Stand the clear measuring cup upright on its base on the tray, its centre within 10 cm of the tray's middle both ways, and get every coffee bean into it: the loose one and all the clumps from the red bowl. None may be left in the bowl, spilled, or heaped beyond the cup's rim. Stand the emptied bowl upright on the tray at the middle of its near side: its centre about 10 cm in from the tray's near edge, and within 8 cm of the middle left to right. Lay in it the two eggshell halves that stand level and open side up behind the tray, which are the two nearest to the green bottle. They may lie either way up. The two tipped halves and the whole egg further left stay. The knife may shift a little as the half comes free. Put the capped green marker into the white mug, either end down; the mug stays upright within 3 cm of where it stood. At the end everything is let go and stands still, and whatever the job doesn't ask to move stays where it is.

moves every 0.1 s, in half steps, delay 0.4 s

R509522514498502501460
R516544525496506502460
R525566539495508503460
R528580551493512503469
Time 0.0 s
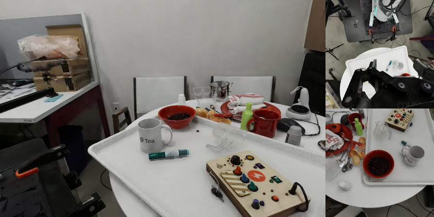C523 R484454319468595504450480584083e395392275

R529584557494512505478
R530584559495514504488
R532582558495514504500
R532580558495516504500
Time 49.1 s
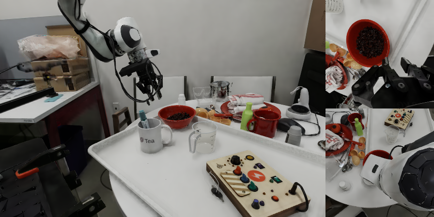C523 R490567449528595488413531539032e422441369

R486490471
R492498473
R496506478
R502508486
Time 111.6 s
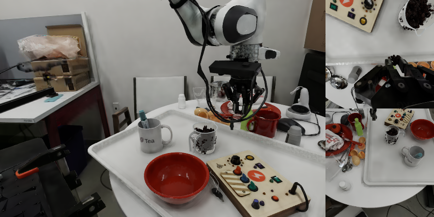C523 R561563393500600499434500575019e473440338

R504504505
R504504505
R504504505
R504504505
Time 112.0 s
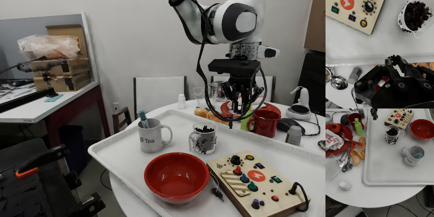C523 R560563393499600499434500575019e472439338

R504504505
R504504505
R476504500
R445504495
R417502493
R397494487
R388486482
R412480482
R415478478
R421480478
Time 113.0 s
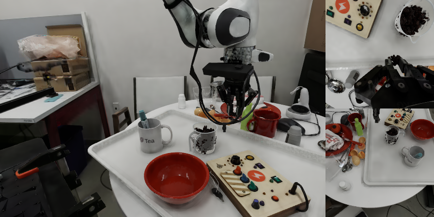C523 R553566393499600499434500575019e470436338

R424484479
R430486482
R442486485
R456494487
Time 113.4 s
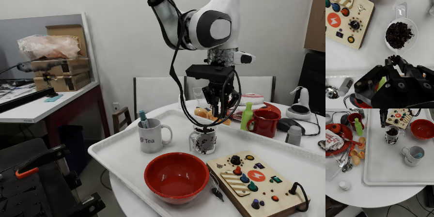C523 R542566392499600499434500575019e465429338

R471500489
R479506492
R484508494
R486510498
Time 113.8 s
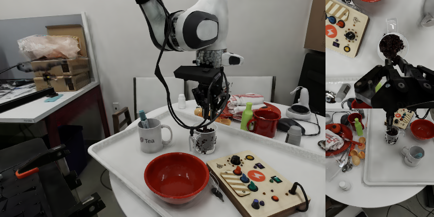C523 R534566391498600498434500575019e462425338

R487512500
R487514501
R491510504
R494508505
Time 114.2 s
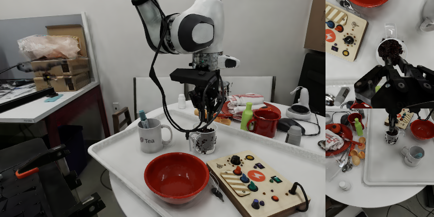C523 R532568389498600498434500575019e462424338

R496504506
R496502506
R496502506
R495502504
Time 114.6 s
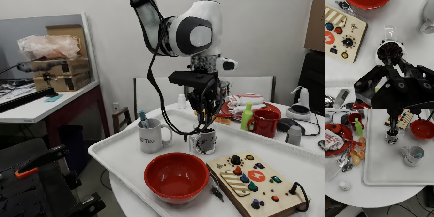C523 R531569389498600498434500575019e462425338

R495502503
hold
hold
hold
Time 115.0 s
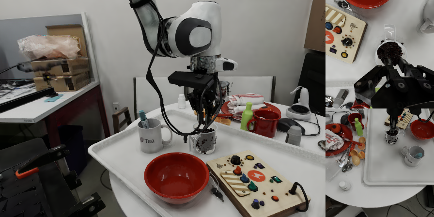C523 R530569389499600499434500575019e462425338

hold
hold
R500498500500500500514
R500498500500500500514
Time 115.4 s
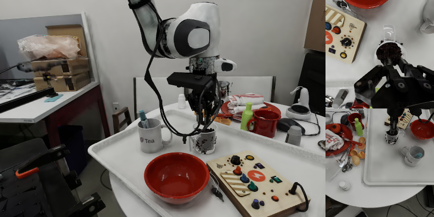C523 R530570389499600499434500575019e462425338

R500498500500500500514
R500498500500500500507
R501472502
R502448504502500499500
R525446524505498491500
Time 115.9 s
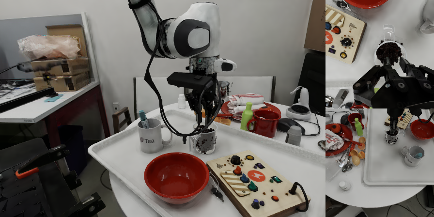C523 R530570389499600499434500575033e462425338

R543452539507498486500
R543470539504498485500
R553496548505498482500
R564516552505498478500
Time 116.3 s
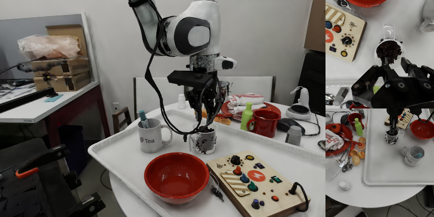C523 R532566391501600501434500575033e461424338

R578532558505498473500
R564534543501496479500
R568538545501496479491
R571536546501496479491
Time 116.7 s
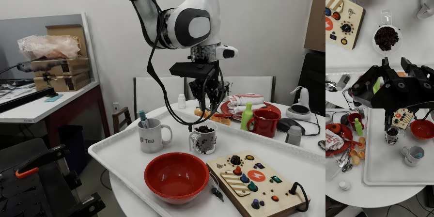C523 R537561398509599506434501576033e460424339

R573532547501496478494
R568530545501496478500
R554526534499496483500
R547524529498496486500
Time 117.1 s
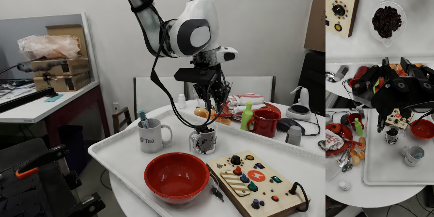C523 R544565405518598510435504576024e462430343

R544520523499496487500
R543516522499496487500
R540516519497498488500
R535516519497498488500
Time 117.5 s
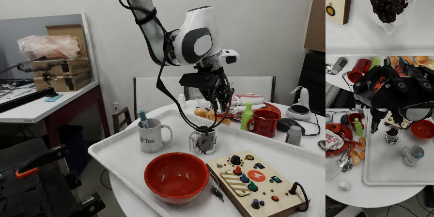C523 R550568410525596513435507575025e463436346

R533516518497496488500
R531516519498496490500
R531514514498496490500
R528512509497496493500
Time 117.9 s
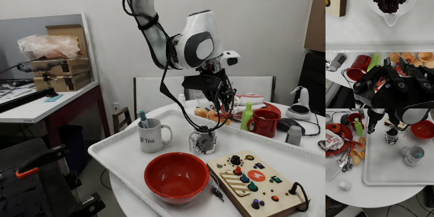C523 R554569413528595514435508576025e463439348

R522510505497496493500
R520510504495498494500
R519508502495498494500
R516508501495496494500
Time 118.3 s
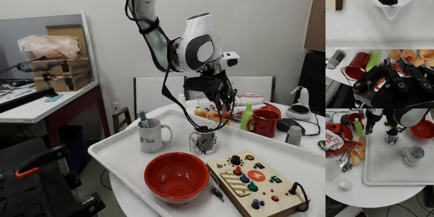C523 R556570415530594515435509576025e463441349

R512508501496498495500
R509508500
R505504502
hold
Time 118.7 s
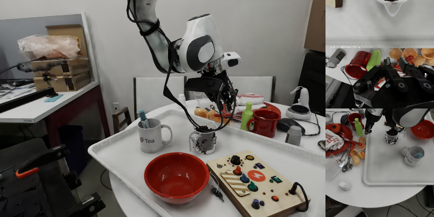C523 R557570415532594514435511575025e464443350

hold
hold
R498498496
R498498496
